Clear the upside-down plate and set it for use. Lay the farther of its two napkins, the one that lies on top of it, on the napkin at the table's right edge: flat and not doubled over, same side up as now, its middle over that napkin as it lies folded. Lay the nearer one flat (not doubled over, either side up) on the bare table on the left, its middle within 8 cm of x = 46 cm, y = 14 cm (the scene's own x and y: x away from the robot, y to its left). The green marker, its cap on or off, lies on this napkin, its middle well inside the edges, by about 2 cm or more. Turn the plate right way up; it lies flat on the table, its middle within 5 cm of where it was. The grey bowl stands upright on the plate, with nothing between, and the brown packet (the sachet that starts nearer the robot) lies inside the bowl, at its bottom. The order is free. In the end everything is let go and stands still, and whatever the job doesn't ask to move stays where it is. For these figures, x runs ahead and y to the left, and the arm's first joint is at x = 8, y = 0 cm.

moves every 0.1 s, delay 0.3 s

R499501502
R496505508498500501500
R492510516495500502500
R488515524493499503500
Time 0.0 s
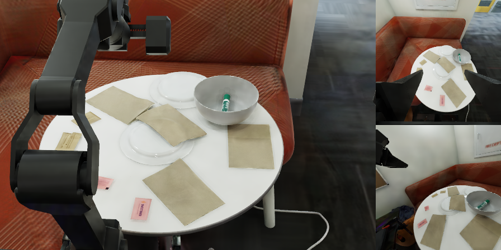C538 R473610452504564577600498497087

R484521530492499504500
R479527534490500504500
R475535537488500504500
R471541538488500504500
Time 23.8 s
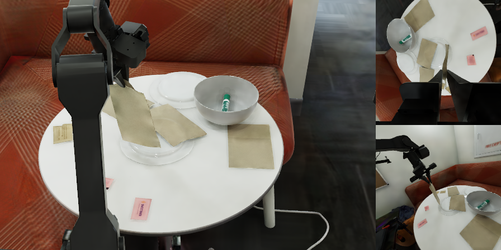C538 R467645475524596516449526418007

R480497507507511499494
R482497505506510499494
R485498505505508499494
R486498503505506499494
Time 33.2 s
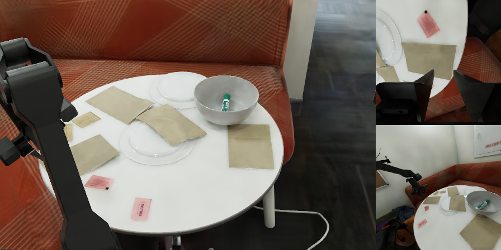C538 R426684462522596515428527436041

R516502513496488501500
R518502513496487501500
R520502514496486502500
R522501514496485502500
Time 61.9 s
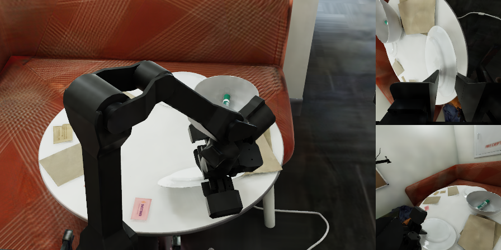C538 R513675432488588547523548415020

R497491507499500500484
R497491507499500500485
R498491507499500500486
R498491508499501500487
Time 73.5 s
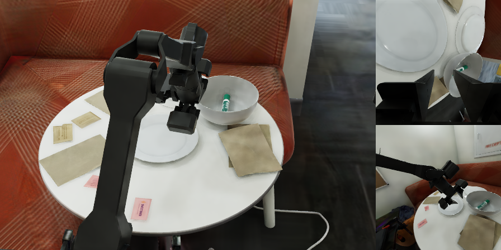C538 R508677495513589544525454585039

R514497500494503502500
R512498498495502502500
R509499498496502502500
R506499498497501501500
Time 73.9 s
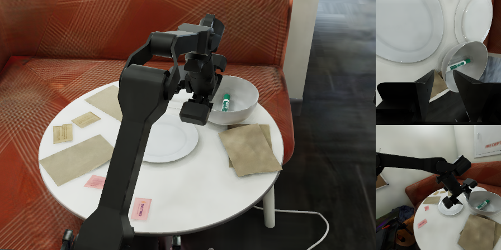C538 R515676496512593534530464588039

R504499499
hold
hold
hold
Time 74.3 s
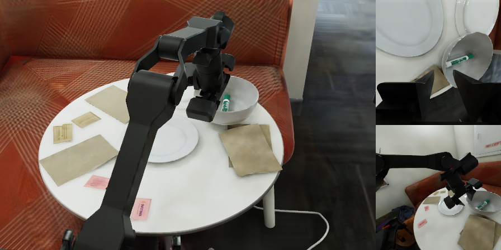C538 R519675496511595529533469589039

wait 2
R501505502
R502509505501500500500
R503511505
R502511505501501500500
R502512504
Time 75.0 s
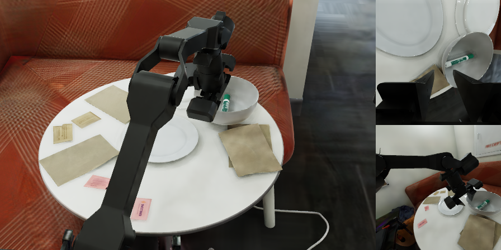C538 R519676496511595529533469589039

R502513505
R502513503
R502513503
R501506503
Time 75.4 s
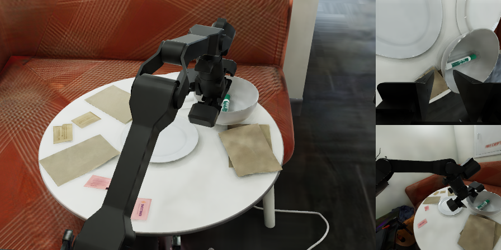C538 R520681498511595530533468589039

R500506503
R501508503
R501508502
R501504501500500500461
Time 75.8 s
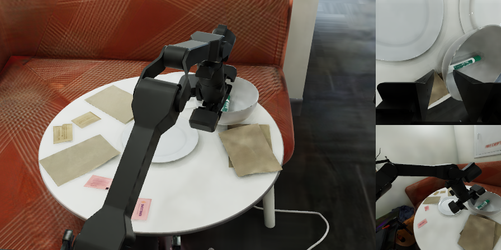C538 R521685499511595530533468589039

R500501500500500500461
R500499500501500500476
hold
hold
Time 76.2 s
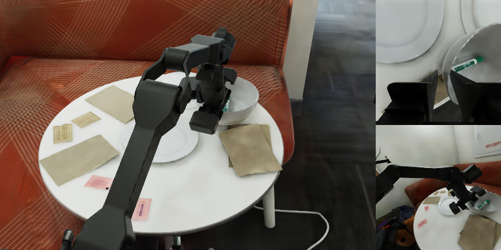C538 R521687500511595530533468589014

hold
hold
R500494498
R498491495
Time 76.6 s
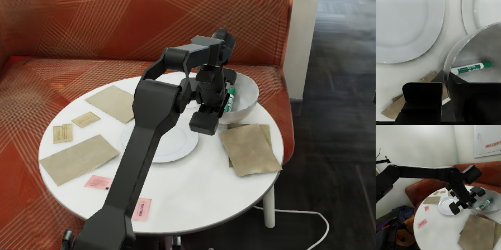C538 R521688500511595530533468589002

R497489493
R498488493
R497488493
R498488493
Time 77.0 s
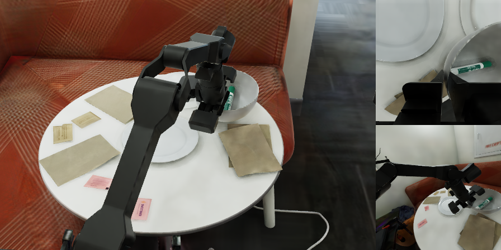C538 R520685499511595531533467589002

R499494495
R500499498
hold
hold
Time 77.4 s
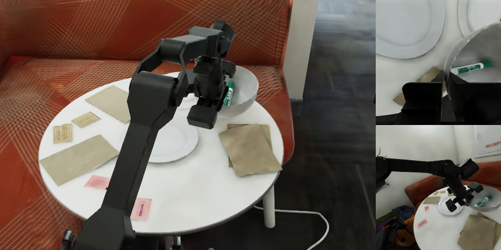C538 R520680496511594531533467588002

hold
R497500499
R490499496499498500498
R480499492498496500498
R470498488498495500498
R464498483498494501498
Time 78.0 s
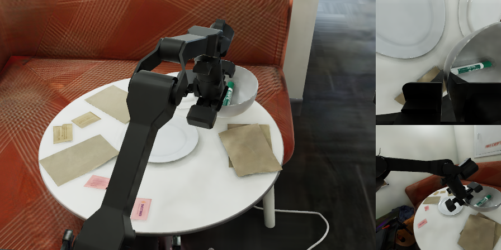C538 R519680496511595530533468589002

R460500477498493501498
R459501473498493501498
R459503469497493501498
R462503467497493500498
